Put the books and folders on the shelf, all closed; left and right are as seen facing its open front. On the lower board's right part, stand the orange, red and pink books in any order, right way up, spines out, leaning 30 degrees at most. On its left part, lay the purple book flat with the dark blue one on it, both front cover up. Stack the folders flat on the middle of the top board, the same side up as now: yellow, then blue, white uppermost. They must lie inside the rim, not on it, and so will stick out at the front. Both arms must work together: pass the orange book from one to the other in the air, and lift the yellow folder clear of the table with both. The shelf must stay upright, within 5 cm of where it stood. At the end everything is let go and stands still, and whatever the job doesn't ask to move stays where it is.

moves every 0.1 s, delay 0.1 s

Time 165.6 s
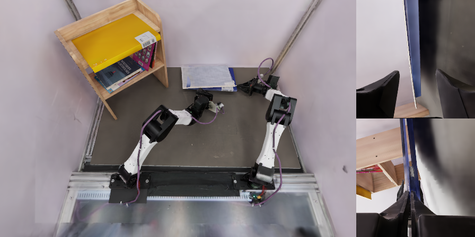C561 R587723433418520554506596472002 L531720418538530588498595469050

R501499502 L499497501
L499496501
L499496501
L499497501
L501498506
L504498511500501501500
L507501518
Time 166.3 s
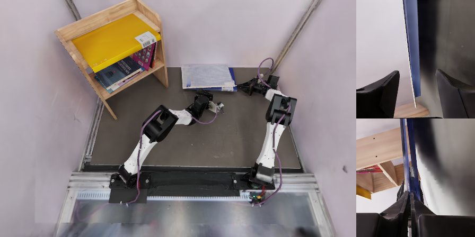C561 R587723433418521554506596472002 L532719418538530588498595469050

L507509521
L505523522498500504500
L501532522496500506500
L499531520496499506500
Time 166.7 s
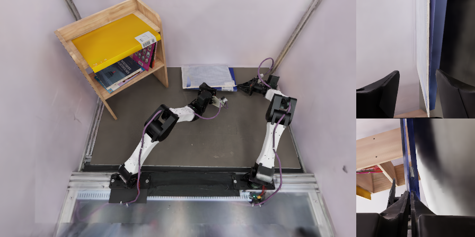C561 R587723433418521554506596472002 L537715424540526588501596472050

L500526518497500505500
L499519513498500504500
L498517510499500503500
R499499498 L495516507499500503500
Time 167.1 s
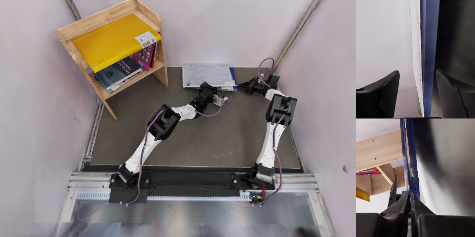C561 R587723434419522555507596473002 L538718428539528588499595470050

R499499498 L495515507
R498499498 L494515506
R498498498 L494514507
R498498498 L494514506
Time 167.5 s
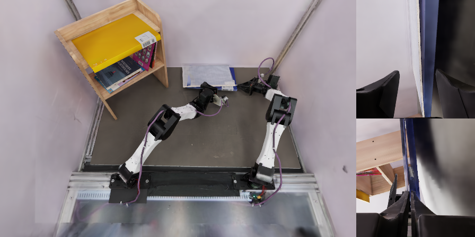C561 R587723434420522555507596473002 L539718428539529588499595469050

R499499498 L494514506
R499499498 L494514506
R499499498 L494513506
R499499497 L494513506
R499499497 L494513506
R499499497 L494513506
R498499497 L494513506
R498499497 L494513506
R498500497 L494513506
R499500497 L494513506
R499500497 L494513506
R499500497 L494513506500500502479
R498500497 L494513506500500502479
